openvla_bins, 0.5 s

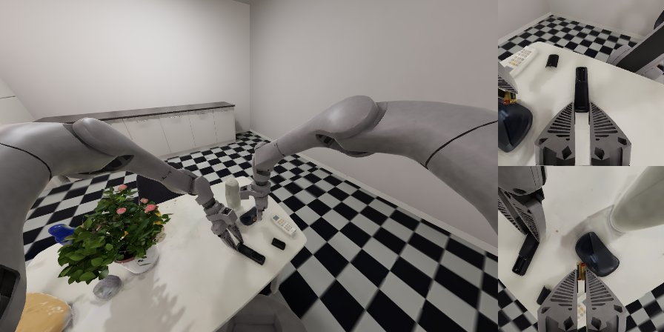R 52 272 737, 0 84 54, 1 -54 84, 18. L -50 367 648, 48 85 24, -47 47 -74, 34. Base. Camera 678, 0 -84 -54

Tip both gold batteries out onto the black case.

119 121 140 128 116 120 27 128 128 128 128 128 128 51 128 128 128
